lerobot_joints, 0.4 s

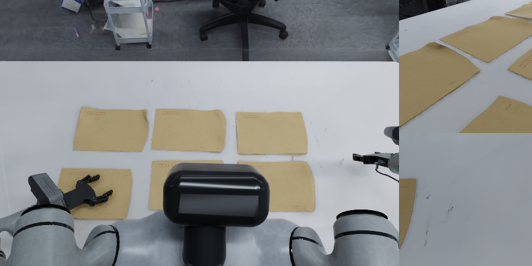R joints -11 73 -80 -84 -104 -61 152, 311 -500 76, 50 5 -86, 9 -100 0, 64. L joints 23 -97 79 67 -105 -74 109, 225 315 17, 57 -58 -58, -71 -70 0, 63. Camera -49 7 944, 45 1 -89, 1 -100 0
{"right_j1.pos": -10.8, "right_j2.pos": 73.3, "right_j3.pos": -79.8, "right_j4.pos": -84.0, "right_j5.pos": -104.3, "right_j6.pos": -61.3, "right_j7.pos": 152.2, "right_grip.pos": 100, "left_j1.pos": 23.2, "left_j2.pos": -97.2, "left_j3.pos": 78.7, "left_j4.pos": 67.3, "left_j5.pos": -104.8, "left_j6.pos": -73.9, "left_j7.pos": 108.6, "left_grip.pos": 98}

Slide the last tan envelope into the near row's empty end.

{"right_j1.pos": -10.8, "right_j2.pos": 73.3, "right_j3.pos": -79.8, "right_j4.pos": -84.0, "right_j5.pos": -104.3, "right_j6.pos": -61.3, "right_j7.pos": 152.2, "right_grip.pos": 100, "left_j1.pos": 21.2, "left_j2.pos": -99.3, "left_j3.pos": 80.9, "left_j4.pos": 71.6, "left_j5.pos": -101.7, "left_j6.pos": -69.3, "left_j7.pos": 103.1, "left_grip.pos": 100}
